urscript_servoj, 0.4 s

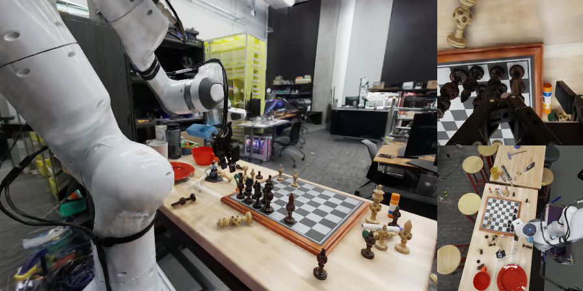R joints 6 -26 14 -157 0 139 27, 388 117 136, 16 -7 -98, 13 99 -5, 45. Camera -97 -389 391, 64 73 -24, 75 -66 0
servoj([0.1082, -0.4588, 0.2454, -2.7329, -0.0057, 2.4326, 0.4698])
rq_move(120)

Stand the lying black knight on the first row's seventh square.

servoj([0.1556, -0.6491, 0.4947, -2.9609, -0.0232, 2.5900, 0.8227])
rq_move(118)
